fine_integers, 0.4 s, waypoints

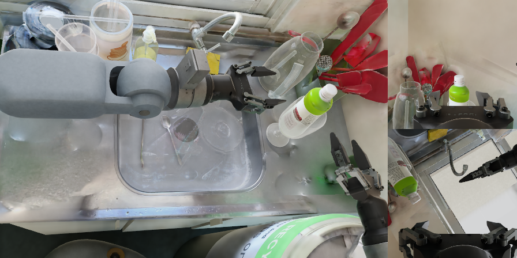R 442 -300 483, 89 44 -9, -33 78 53, 103. L 542 -186 412, 45 -88 -15, -88 -47 7, 66. Camera 137 48 988, 39 -14 -91, 25 -93 25
44188,-30036,48334,883,17192,7593,10320,54224,-18574,41185,17058,-9578,13999,6616

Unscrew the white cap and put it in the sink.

44129,-29951,48263,-3279,16546,3936,10320,57314,-26087,41366,16797,-9803,13638,6004
